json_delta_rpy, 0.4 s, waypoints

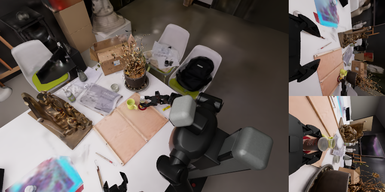R 508 -175 97, 82 47 -33, 50 -87 0, 54. L 277 441 234, 76 -31 -57, -38 -93 0, 92. Camera 73 366 1356, 30 -42 -86, -81 -59 0

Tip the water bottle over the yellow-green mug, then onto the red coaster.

{"right": {"position": {"x": 0.4, "y": 0.3, "z": -3.1}, "rotation": {"roll": -0.2, "pitch": 0.2, "yaw": 0.1}, "grip": 0.14}}
